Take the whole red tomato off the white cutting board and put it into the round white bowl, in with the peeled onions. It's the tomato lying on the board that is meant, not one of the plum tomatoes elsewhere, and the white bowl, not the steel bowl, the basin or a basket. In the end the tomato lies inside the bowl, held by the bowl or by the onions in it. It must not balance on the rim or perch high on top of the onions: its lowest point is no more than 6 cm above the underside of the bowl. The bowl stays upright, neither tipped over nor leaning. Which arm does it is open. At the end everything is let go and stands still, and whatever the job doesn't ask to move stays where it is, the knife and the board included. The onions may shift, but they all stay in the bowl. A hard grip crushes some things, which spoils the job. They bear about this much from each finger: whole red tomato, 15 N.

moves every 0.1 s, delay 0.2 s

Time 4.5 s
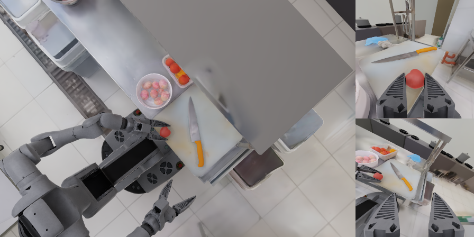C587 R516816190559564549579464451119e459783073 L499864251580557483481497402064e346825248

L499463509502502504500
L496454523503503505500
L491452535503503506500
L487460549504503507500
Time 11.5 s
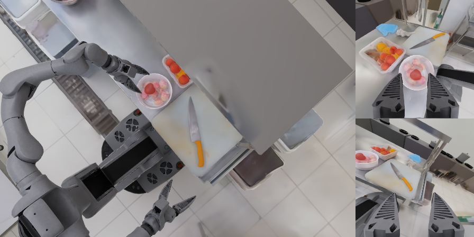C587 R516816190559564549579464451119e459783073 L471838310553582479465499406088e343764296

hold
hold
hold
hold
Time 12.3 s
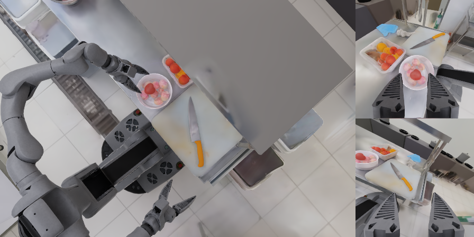C587 R516816190559564549579464451119e459783073 L471838310554582479465499406088e343764296

hold
hold
hold
hold
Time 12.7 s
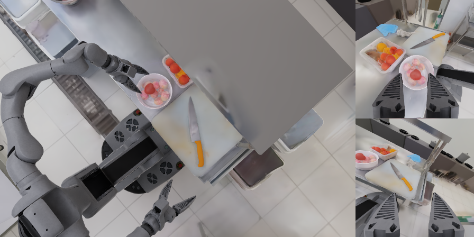C587 R516816190559564549579464451119e459783073 L471838310553582479465499406088e343764296

done
